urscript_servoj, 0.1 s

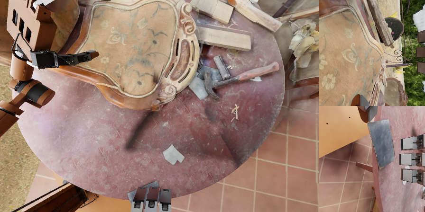R joints 85 -53 -114 -105 -33 -34 60, 248 -139 38, -4 10 -99, -99 -15 3, 80, tips -132 -43 139, -183 -133 129, -159 -163 127, -135 -189 114. L joints -54 -107 -121 114 -157 -63 -27, 402 435 190, 55 4 -83, 53 75 39, 121, tips -132 38 143, -216 178 107, -191 209 105, -161 232 94. Camera 433 63 565, 11 18 -98, 87 -50 1
servoj([1.4834, -0.9196, -1.9958, -1.8362, -0.5781, -0.5898, 1.0446]) # right
rq_move(77) # right
set_thumb([-0.132, -0.043, 0.139]) # right
set_index([-0.183, -0.133, 0.129]) # right
set_middle([-0.159, -0.163, 0.127]) # right
set_ring([-0.135, -0.189, 0.114]) # right
servoj([-0.9470, -1.8696, -2.1054, 1.9826, -2.7402, -1.0963, -0.4783]) # left
rq_move(0) # left
set_thumb([-0.132, 0.038, 0.143]) # left
set_index([-0.216, 0.178, 0.107]) # left
set_middle([-0.191, 0.209, 0.105]) # left
set_ring([-0.161, 0.232, 0.094]) # left

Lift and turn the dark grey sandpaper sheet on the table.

servoj([1.4522, -0.9335, -1.9689, -1.8285, -0.5604, -0.5986, 1.0090]) # right
rq_move(79) # right
set_index([-0.184, -0.134, 0.129]) # right
set_thumb([-0.131, 0.037, 0.143]) # left
set_index([-0.216, 0.177, 0.107]) # left
set_middle([-0.191, 0.208, 0.106]) # left
set_ring([-0.160, 0.232, 0.094]) # left
